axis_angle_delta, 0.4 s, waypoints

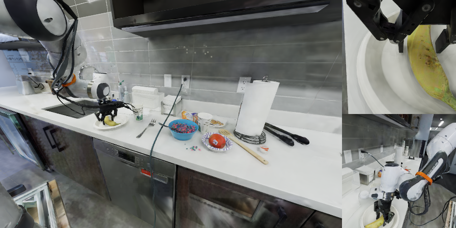R 437 430 13, 0 17 -98, 100 -2 0, 57. Camera 165 -393 402, 70 59 -40, 65 -76 1

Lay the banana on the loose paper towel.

position: -0.1 -0.1 0.1; rotation: -0.71 0.70 0.01 0.1; gripper: 3.1
